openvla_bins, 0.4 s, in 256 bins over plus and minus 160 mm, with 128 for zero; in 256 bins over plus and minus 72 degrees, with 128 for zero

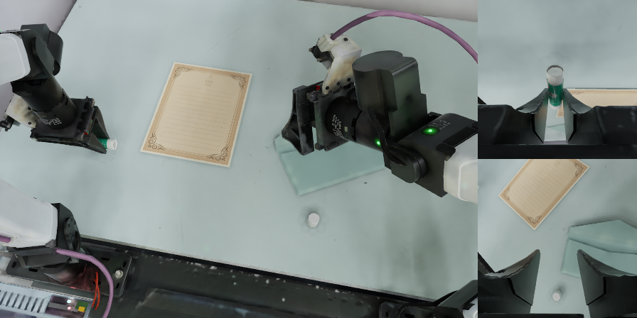R 102 -56 652, -52 -30 80, 84 -36 41, 54. L -264 -31 754, 4 46 89, 10 -89 45, 19. Camera 689, 0 -50 -87

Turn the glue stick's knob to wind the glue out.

128 128 128 128 128 128 163 128 128 128 128 128 128 0
